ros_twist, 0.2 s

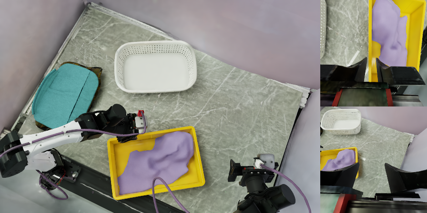R 295 -358 260, 81 39 -44, 43 -90 -2, 86. L 248 50 108, 30 -64 -71, -82 -55 14, 30. Camera 87 -132 1241, 26 12 -96, 41 -91 0

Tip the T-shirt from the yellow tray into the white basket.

right_twist: {linear: {x: 0.000, y: 0.000, z: 0.000}, angular: {x: 0.00, y: 0.00, z: 0.00}}
right_gripper: {position: 0.086}
left_twist: {linear: {x: 0.008, y: -0.020, z: -0.100}, angular: {x: -0.01, y: -0.01, z: 0.00}}
left_gripper: {position: 0.030}
